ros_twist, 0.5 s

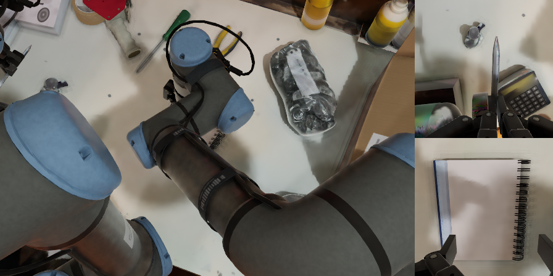R 484 200 128, 0 0 -100, -20 -98 0, 88. L 393 580 278, 0 -1 -100, -10 -100 1, 4. Camera 70 14 1135, 35 13 -93, 35 -94 0

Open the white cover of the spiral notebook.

right_twist: {linear: {x: 0.020, y: 0.082, z: -0.137}, angular: {x: -0.14, y: 0.03, z: 0.00}}
right_gripper: {position: 0.070}
left_twist: {linear: {x: 0.000, y: 0.000, z: -0.001}, angular: {x: 0.00, y: 0.00, z: 0.00}}
left_gripper: {position: 0.000}
